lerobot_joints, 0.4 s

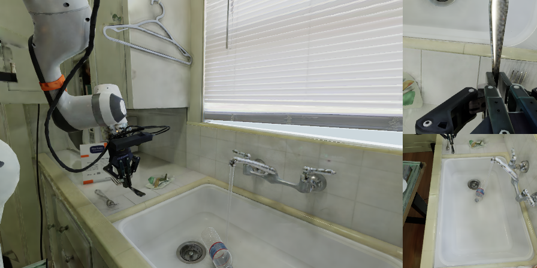R joints 30 3 19 -143 -18 146 -40, 317 344 262, 12 -8 -99, -96 -24 -10, 8. Camera 130 -351 567, 59 79 -18, 80 -60 1
{"j1.pos": 30.2, "j2.pos": 2.8, "j3.pos": 19.3, "j4.pos": -143.4, "j5.pos": -18.4, "j6.pos": 145.6, "j7.pos": -39.9, "grip.pos": 10}

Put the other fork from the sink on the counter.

{"j1.pos": 35.6, "j2.pos": 14.0, "j3.pos": 20.0, "j4.pos": -132.7, "j5.pos": -24.4, "j6.pos": 143.6, "j7.pos": -25.6, "grip.pos": 0}
